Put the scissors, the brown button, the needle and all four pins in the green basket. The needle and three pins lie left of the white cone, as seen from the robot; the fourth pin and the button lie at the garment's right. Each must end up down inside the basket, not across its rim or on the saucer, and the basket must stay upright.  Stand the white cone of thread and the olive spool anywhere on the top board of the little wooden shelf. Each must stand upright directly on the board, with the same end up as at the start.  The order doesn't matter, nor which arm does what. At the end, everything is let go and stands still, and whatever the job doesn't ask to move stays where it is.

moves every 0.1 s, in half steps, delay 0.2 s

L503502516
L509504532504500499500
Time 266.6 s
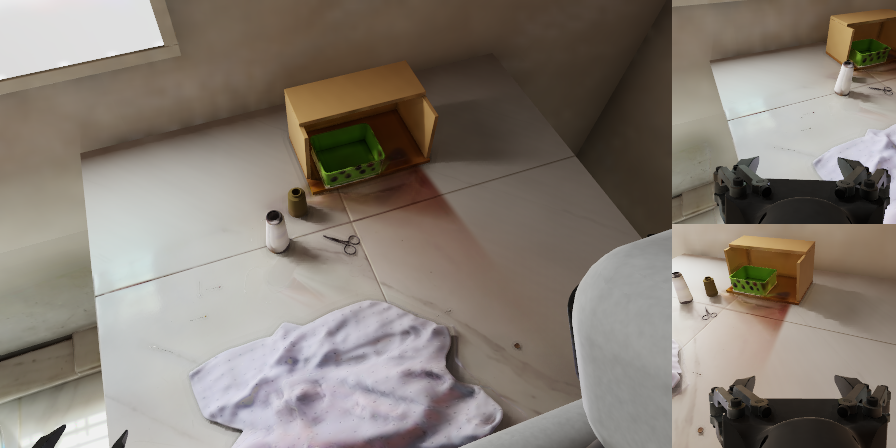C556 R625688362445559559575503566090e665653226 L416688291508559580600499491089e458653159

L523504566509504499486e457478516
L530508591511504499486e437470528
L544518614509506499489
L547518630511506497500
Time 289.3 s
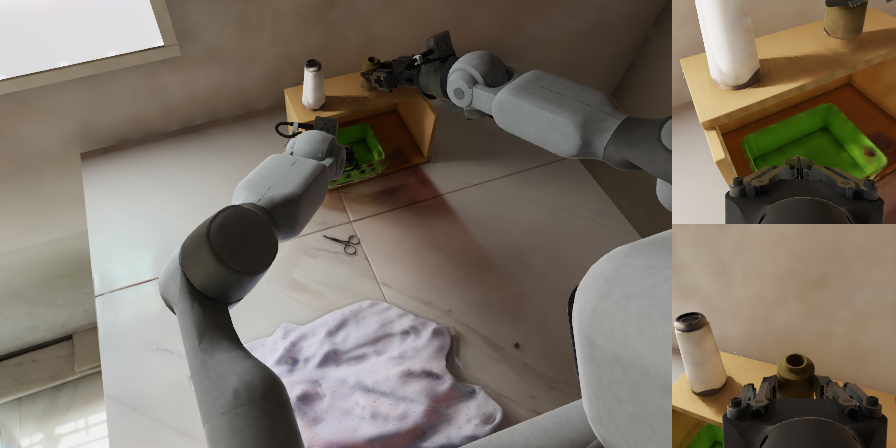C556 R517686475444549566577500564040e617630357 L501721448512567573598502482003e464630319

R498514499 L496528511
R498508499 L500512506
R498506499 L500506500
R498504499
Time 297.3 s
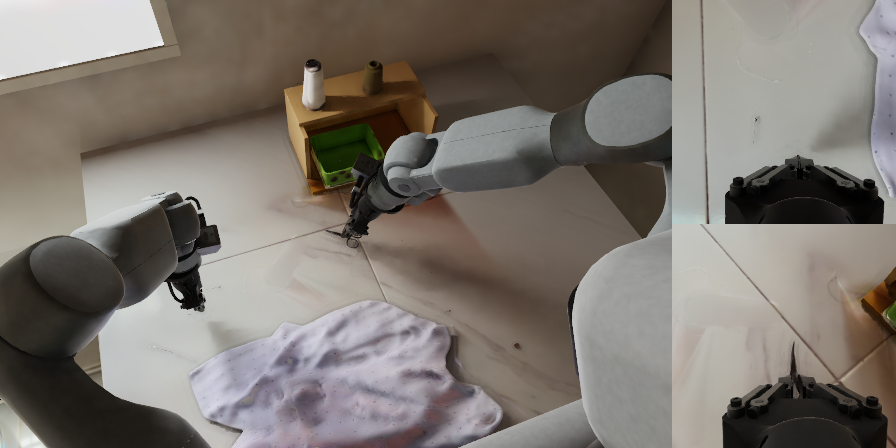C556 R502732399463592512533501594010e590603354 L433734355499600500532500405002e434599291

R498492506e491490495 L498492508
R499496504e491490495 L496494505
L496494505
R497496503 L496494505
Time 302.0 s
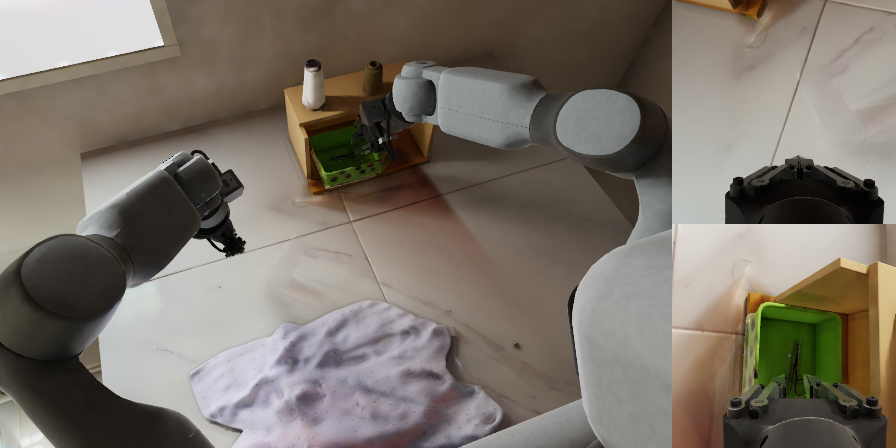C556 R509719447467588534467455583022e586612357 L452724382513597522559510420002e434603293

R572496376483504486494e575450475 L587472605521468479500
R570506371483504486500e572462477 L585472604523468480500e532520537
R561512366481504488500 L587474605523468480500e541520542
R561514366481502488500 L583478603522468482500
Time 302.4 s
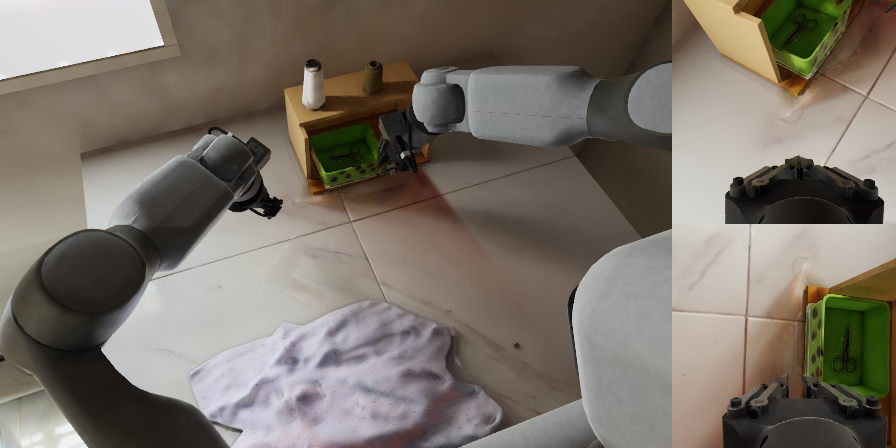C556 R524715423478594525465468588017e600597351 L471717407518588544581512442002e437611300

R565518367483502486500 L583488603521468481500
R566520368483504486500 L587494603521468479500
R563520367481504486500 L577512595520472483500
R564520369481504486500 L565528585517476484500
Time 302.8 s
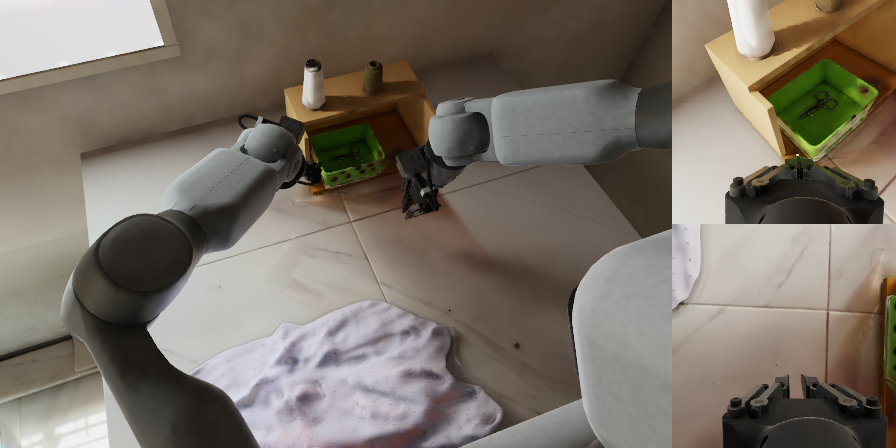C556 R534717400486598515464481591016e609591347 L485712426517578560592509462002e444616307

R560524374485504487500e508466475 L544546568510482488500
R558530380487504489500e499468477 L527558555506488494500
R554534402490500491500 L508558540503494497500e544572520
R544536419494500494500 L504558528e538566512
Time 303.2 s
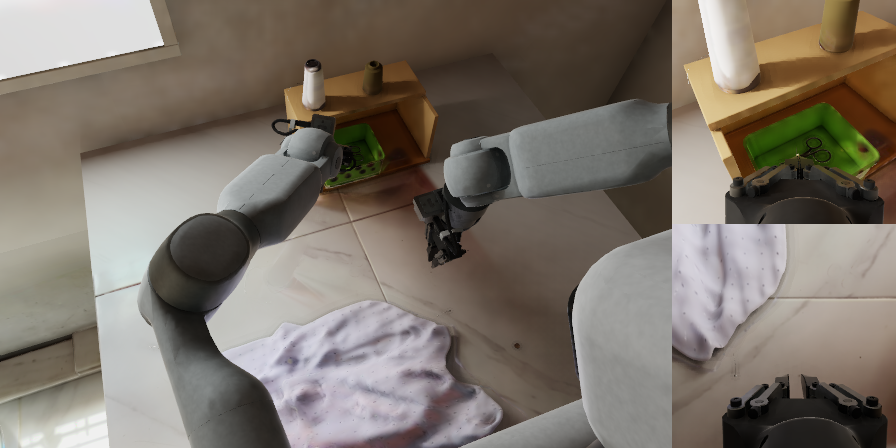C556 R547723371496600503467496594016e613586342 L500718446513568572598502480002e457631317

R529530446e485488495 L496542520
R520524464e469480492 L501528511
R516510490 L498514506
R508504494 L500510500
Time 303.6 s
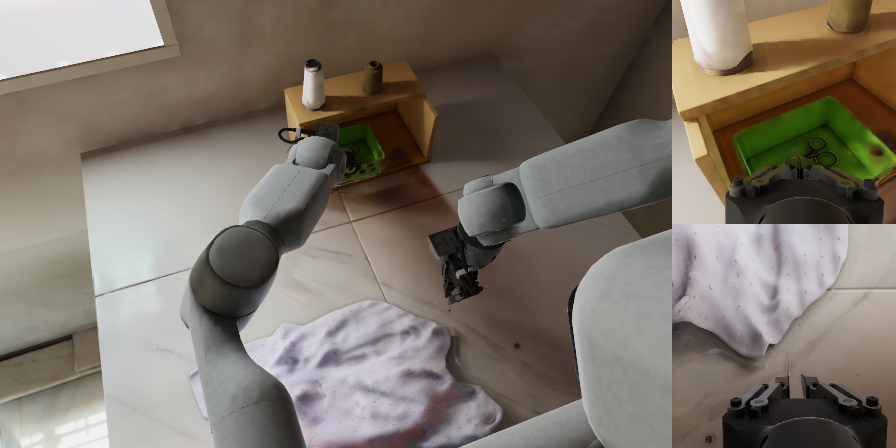C556 R554729357499600499467501594016e613584341 L501727451513567573598501481002e465642320

L503506499
L503506499
L503506499
L503506497
L503502499
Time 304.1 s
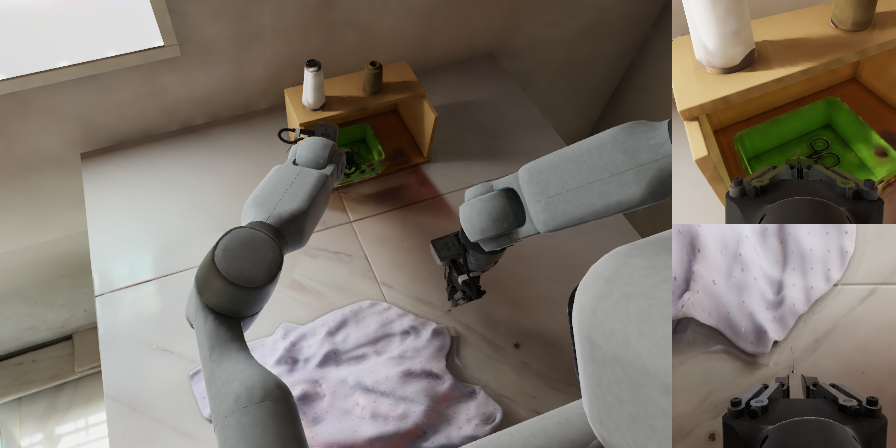C556 R555730356500600499466501594016e610582340 L501728452513567573598501482002e466643320

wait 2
R502508501
R501516503
R502528501e456496507
R499534502e445496508
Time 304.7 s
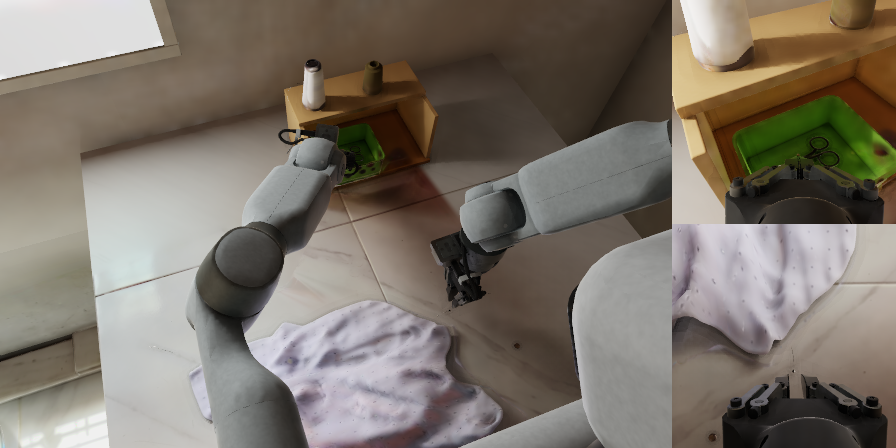C556 R555730356500600499467501594016e609582340 L501728452513567573598501482002e466643320

R507530504
R504526501
R502518501e470500503
R500510500e467492498
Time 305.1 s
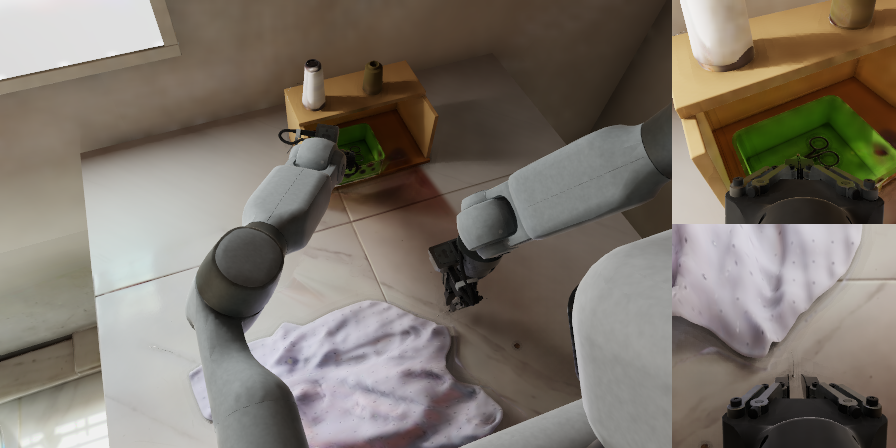C556 R555736357500600499467501594016e603583342 L501728451513567573598501482002e466643320

R503506503
R501506504
R499508502
R500508500
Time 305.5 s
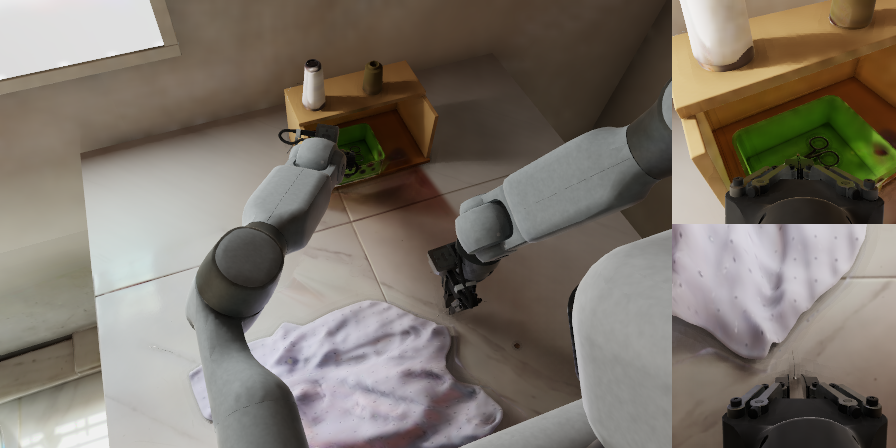C556 R555738356500600499467501594016e599583342 L501728451513567573598501482002e466643320

R500508500
R500508500e489502503
R500508500e489502503
R499508502
R499508502
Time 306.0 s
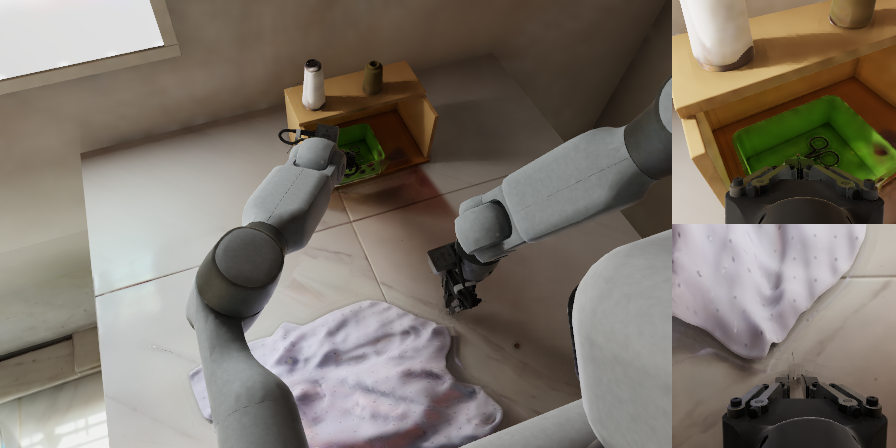C556 R555738357500600499467501594016e598583342 L501728451513567573598501482002e466643320

R499508502
R499508502
R499508502
R499508502
R499508502
R499508502
R499508502
R500508500
R499504502500500500495 L500500500500500500514
R499500502500500500495 L500500500500500500513
R499500502502500501495 L500500500500500500510
R499500502500500500495 L500498500
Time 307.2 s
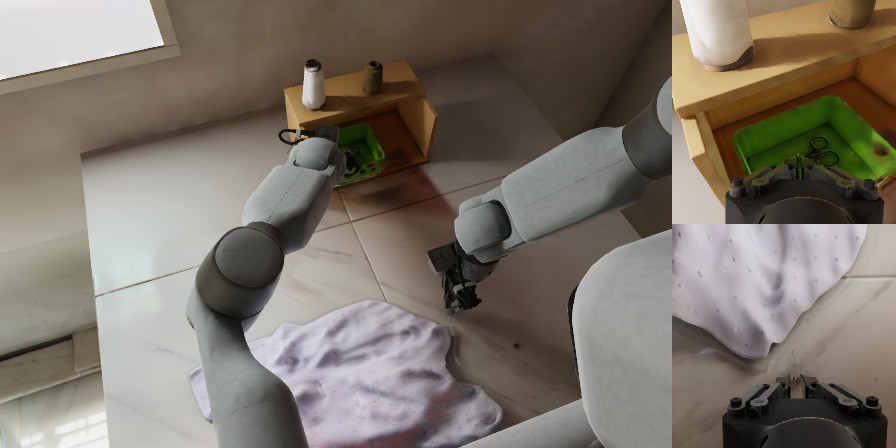C556 R555738356500600499467501594013e597582342 L501728451513567573598501482008e466643320

R501500498500500500495 L499490496
R500502500500500500495 L499480491
R500502500500500500496 L494460479
L492446470499502502500
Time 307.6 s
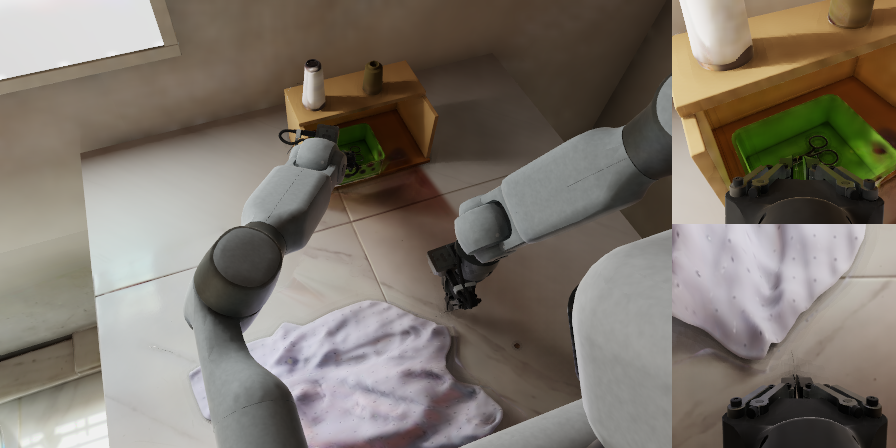C556 R555738357500600499467501594004e597582342 L501728451513567573598501482013e464641319

L483444448494514506500
L476448430488522511500e431438466
R500498500500500500507 L448466411481532519500e433432460
R500494500 L446480399477542520500
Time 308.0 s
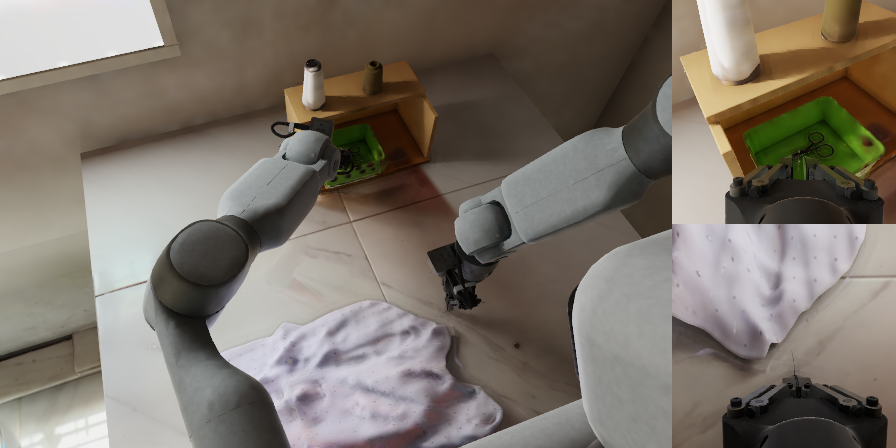C556 R555739357500600499467501594002e597582342 L499720444514569571598503478013e456634316

R499482504 L425496399476544524500
R498472508 L412506399475544528500
R496466513 L408514400473544527500
R495464515 L405514401473544527500e505440485
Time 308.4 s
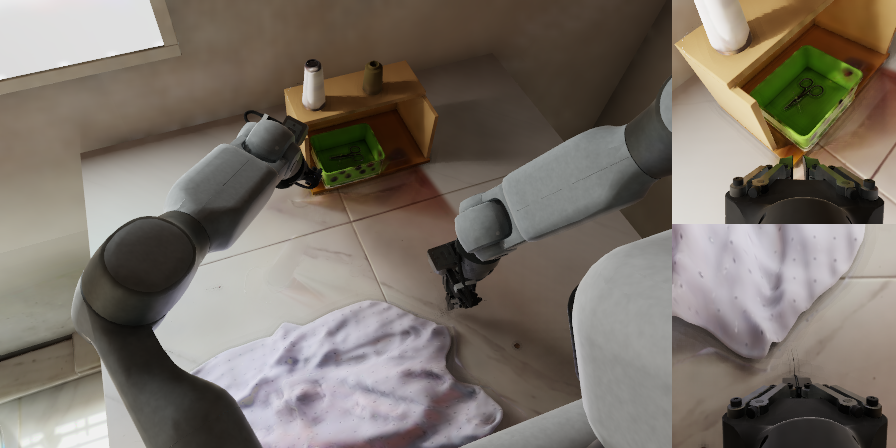C556 R555737357501600499467501594002e598581341 L485716422521583551584512447013e445618308

R495470515 L400516404475542528500e508448488
R496478513 L400516406475544528500
R498488508 L405520403473544525500
R498494506 L406518406475542526500
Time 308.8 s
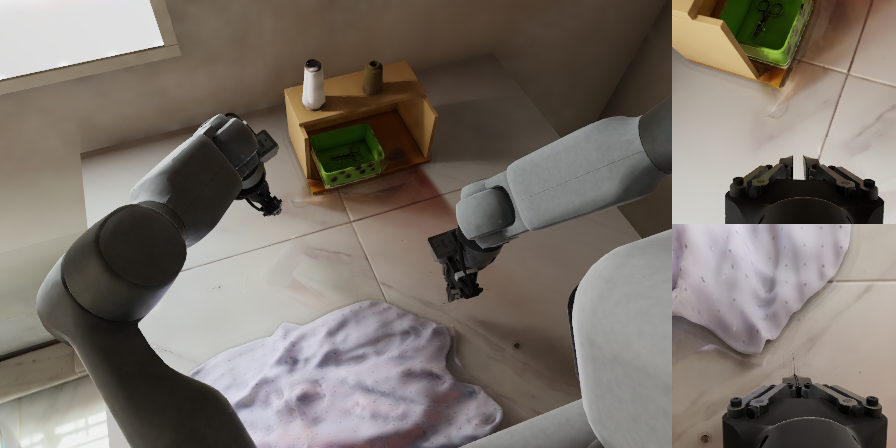C556 R555731358500600499467501594003e599578338 L468719403518594530562513423013e444608305

L410522411478538523500
L421528412479532519500e478498483
L435534425486520512500e467508477
L458536441492512506500
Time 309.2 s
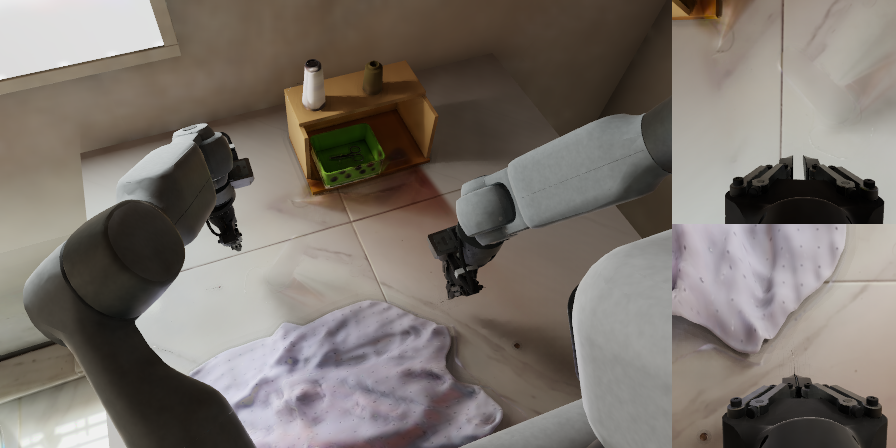C556 R554730359500600499467501594003e599577338 L447724381504600506530504405013e444603303

L475532459497508503500
L483522474
L493510489
L499502497
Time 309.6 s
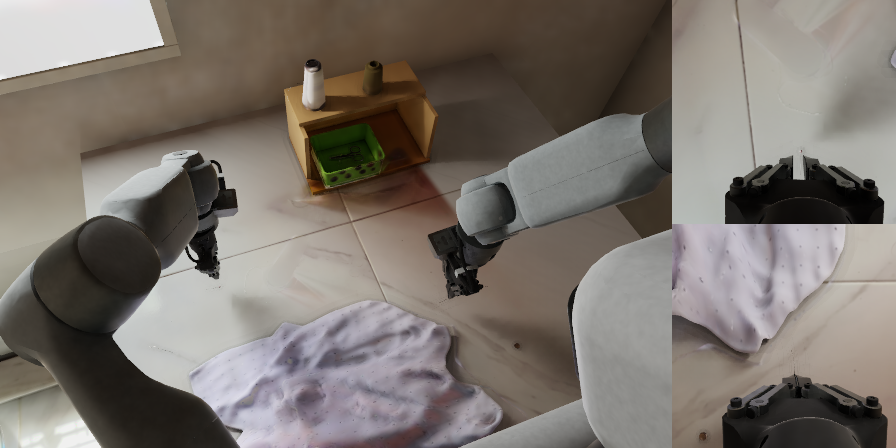C556 R554730359500600499467501594003e599577337 L438731371499600501522501402013e440604299

hold
hold
L502508501
L502516501
L503528499
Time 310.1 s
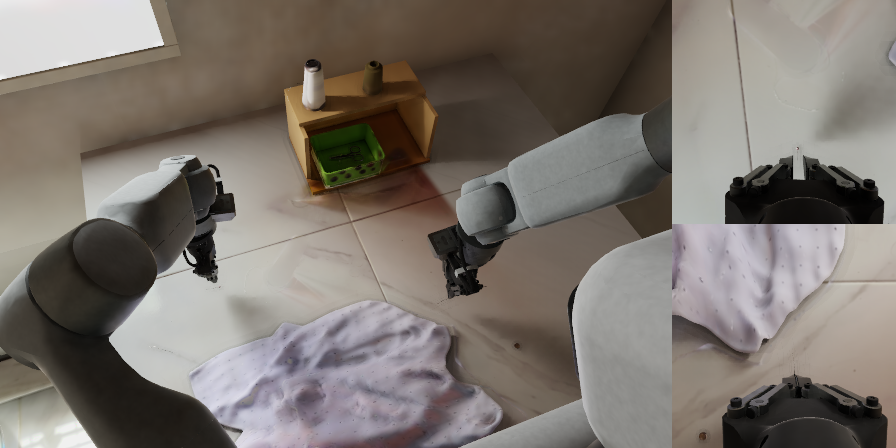C556 R554730360500600499467501594003e599577337 L437731370499600501522501402013e439605299

L502534501
L502530501
L501522503
R492498512501500503500 L499514504
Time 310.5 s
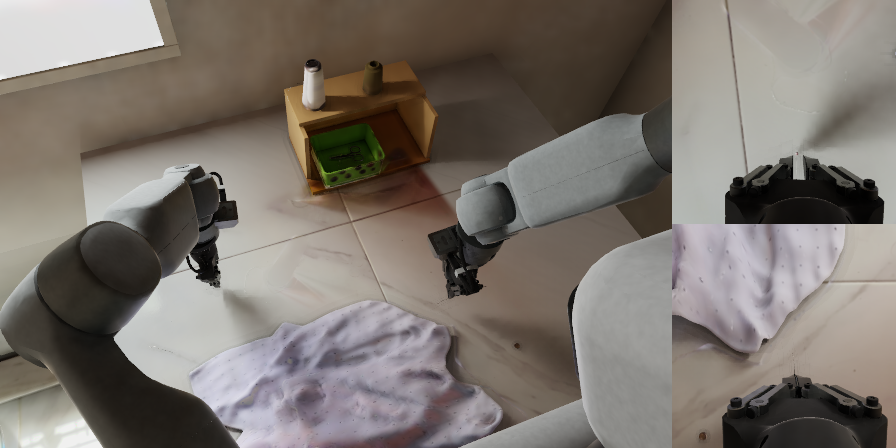C556 R554730360500600499467501594003e599577337 L438737369500600501522501402013e439608300

R485494527503500503500 L499508502
R473486559506498506500 L499506502
R462480580510496509500 L501506503e492514498
R452474607513498511500 L501506503500500500495e490514497
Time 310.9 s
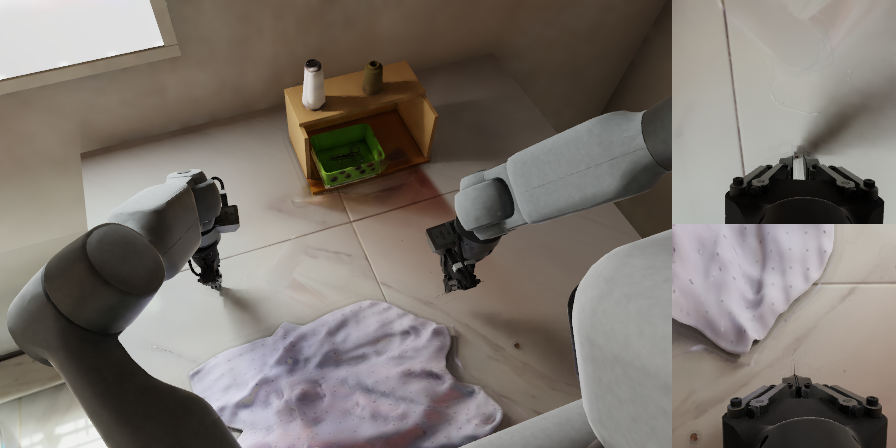C556 R552729364499600501466499594003e599577338 L438740370500600501522501402013e439610301

R446472619515498513500 L502504501501498498495
R442472626517498514500e511532526 L500504500501500498495
R444472625515498513500e511540531 L501504498498500499495
R441472622512498514500 L501504498498500499495
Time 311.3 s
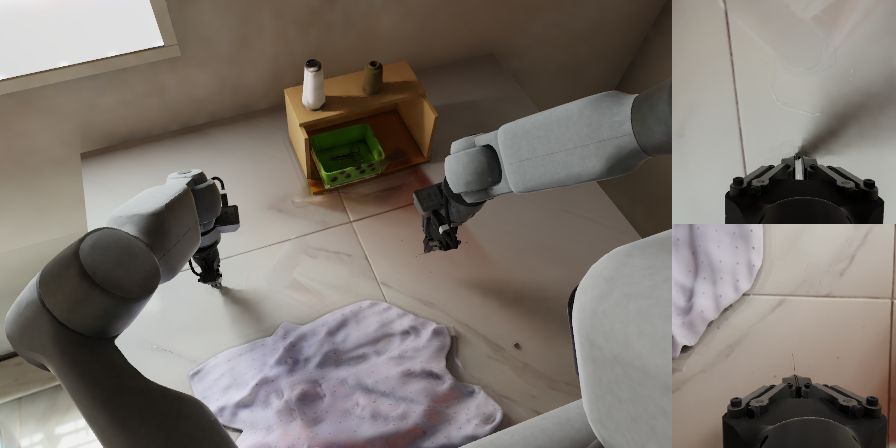C556 R543723385490599511464487593003e598580340 L438740370500600501522501402009e438611301

R444472627515498513500 L501504498
R444474627517498514500 L501504498
R442474624515498513500e489552534 L501504498
R444484625515498513500e486564538 L501504498
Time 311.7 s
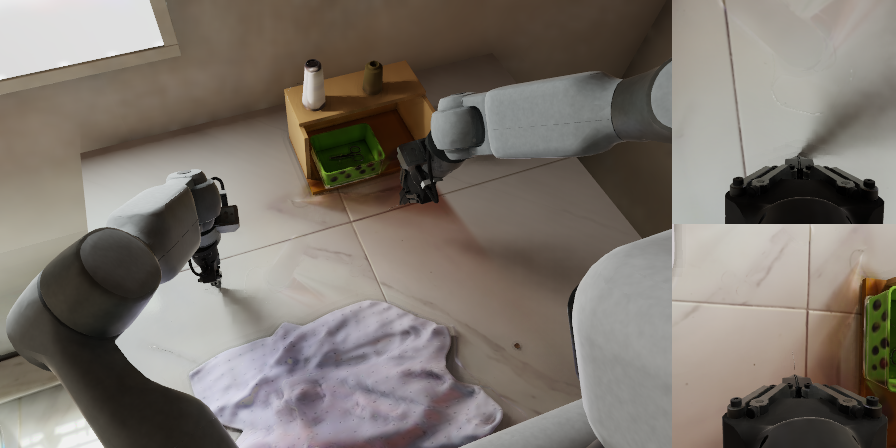C556 R533718407482596519464475590003e598585344 L438740370500600501522501402002e438611301

R442490626514498515500 L501504498500500500507
R449510616513498512500 L501500498
R448522607512498510500 L501498498
R455544582508498507500e461592532 L499486502
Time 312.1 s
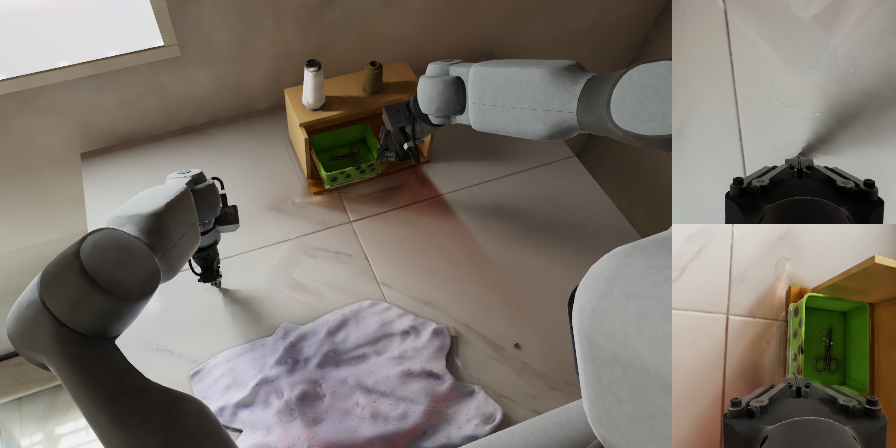C556 R520713436471591530466461585003e593598352 L438740370500600501522501402002e438611301

R461556563507500504500e464596527 L498474506
R468564536 L498462514
R475564519 L496460520
R482548509 L497468518
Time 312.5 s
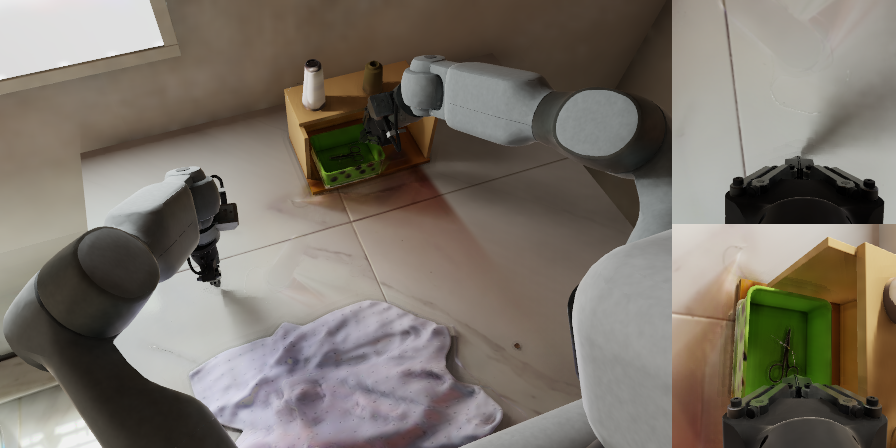C556 R512720452467587536467454582003e585614357 L438738370500600500522500402002e438610300

R488534505 L497476516
R493516502 L499484510
R496508499 L500490508e495502496
R496502499 L500492506e495504496
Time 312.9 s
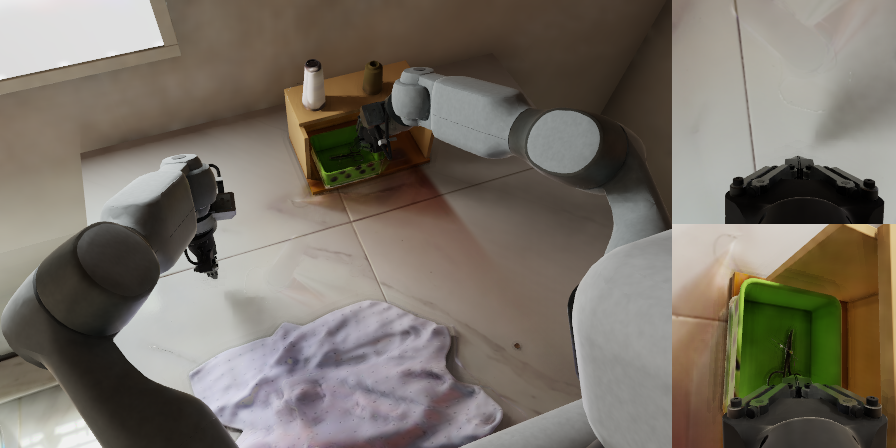C556 R509727455467587536467454582003e581622358 L437734372500600500522500402002e438608300

R497502497 L501496504
hold
Re506508502 L497498501
Re506508502
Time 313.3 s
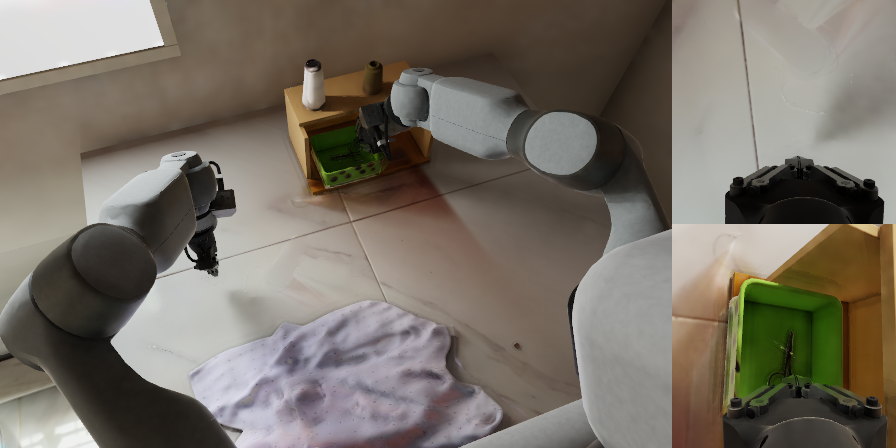C556 R509728455466587536467454582003e580623358 L437732373500600500522500402002e438609300

hold
R504502501
R504502501
hold
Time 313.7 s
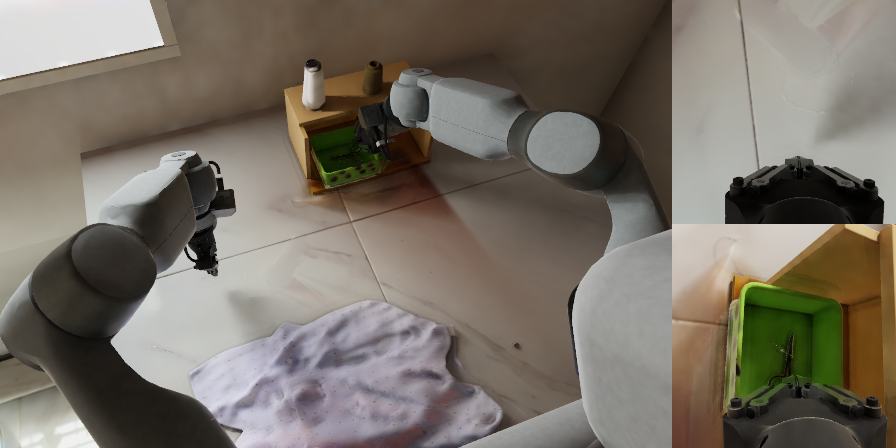C556 R508728455466587535467454582003e581623358 L437732373500600500522500402003e438609300

hold
hold
hold
hold
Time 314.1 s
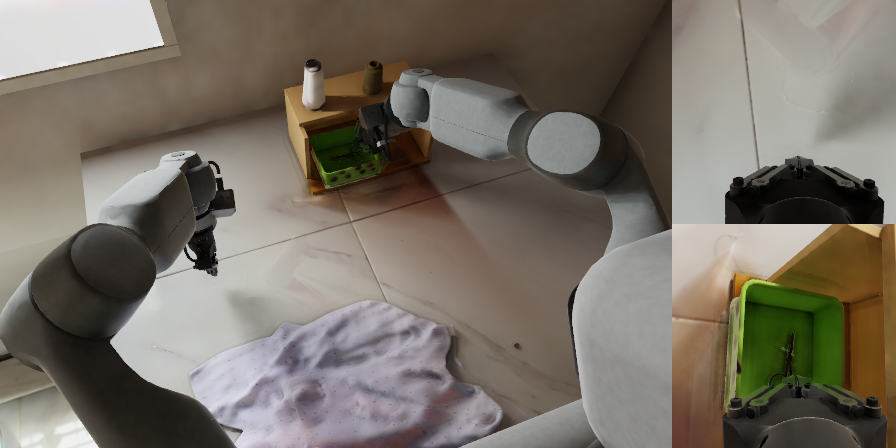C556 R508728455466587536467454582003e581624358 L437732373500600500522500402003e438609300

hold
R500498500500500500514
R500498500500500500513
R500498500499500502509
hold
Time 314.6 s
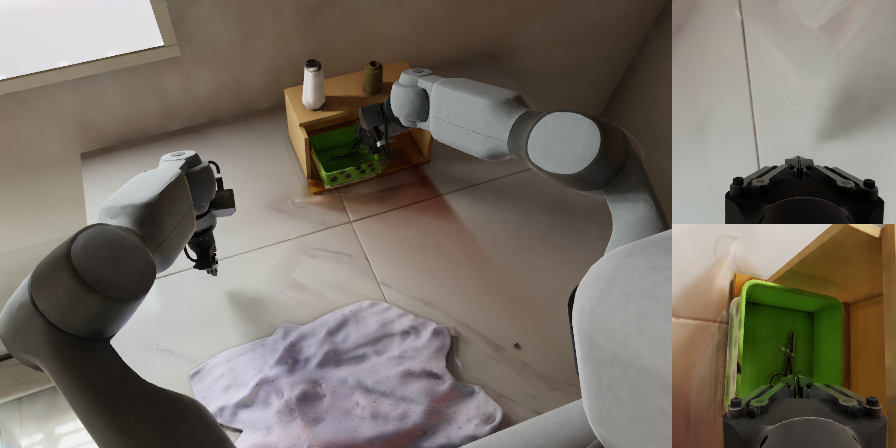C556 R509728455466587535467454582009e581624358 L437732373500600500522501402003e438609300

R503488497
R504480493
R515458486500498500500
R524444478
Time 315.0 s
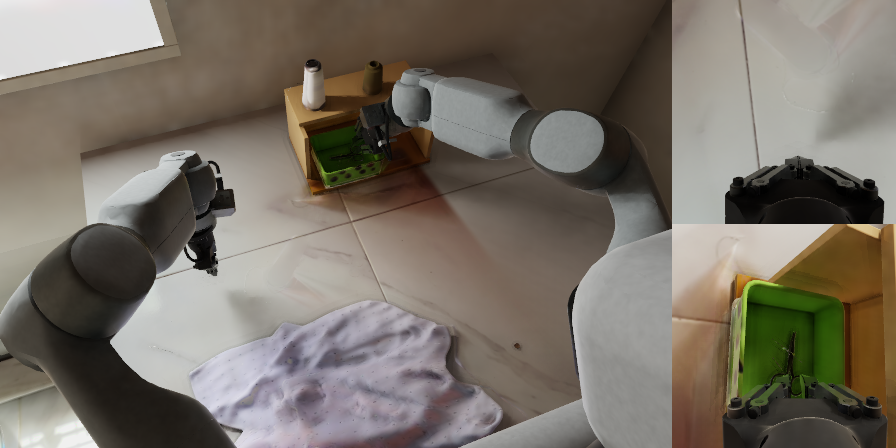C556 R509727454466587535467454582014e583622358 L437732373500600501522501402003e438609300

R542436459499498497500e573436489 L511496512503494497500
R555440440495494494500e587434483 L520492523506490495500
R563456411491490495509 L541482549512480489500
R576472398492488491509 L559478567517472484500
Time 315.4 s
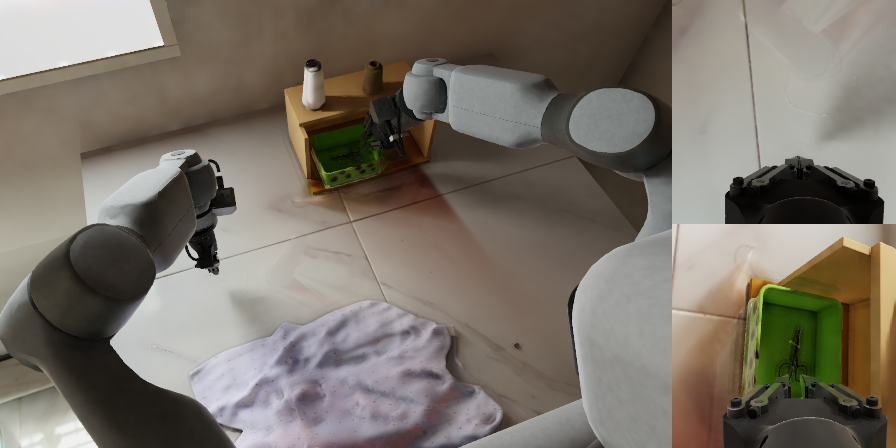C556 R515718447468589533464456582014e592612356 L438732374501600502524501403003e438609300

R584492386489488488506 L574470584521466479500
R583500381489486488500 L584466593524460476500
R584506378489486488500 L586464600526458477500
R583508375489486488500e590478461 L589464597524460476500
